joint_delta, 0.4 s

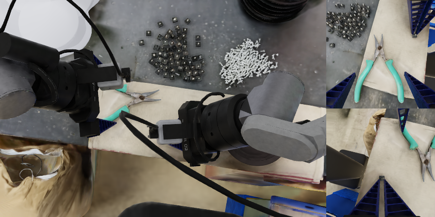R joints 82 -154 -84 -121 68 -38 49, 272 -20 18, -14 56 -82, 97 24 0, 10. L joints 80 135 77 -124 110 31 117, 337 108 39, 14 -56 -82, -97 -24 0, 103. Camera 158 28 875, 20 -4 -98, 13 -99 6

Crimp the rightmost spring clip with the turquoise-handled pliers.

R482515484493475479500490 L517524479509461464484501
